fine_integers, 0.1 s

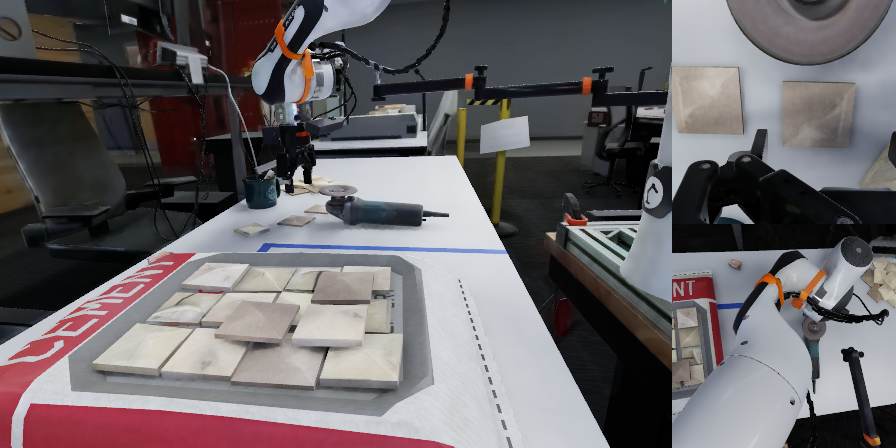R 624 -445 91, 2 -4 -100, 23 97 -3, 89. Camera 307 488 310, 22 -92 -31, -97 -22 -6
62391,-44518,9142,3564,30967,-570,8858

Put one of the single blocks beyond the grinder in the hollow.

63597,-44581,7798,3304,30768,87,8860
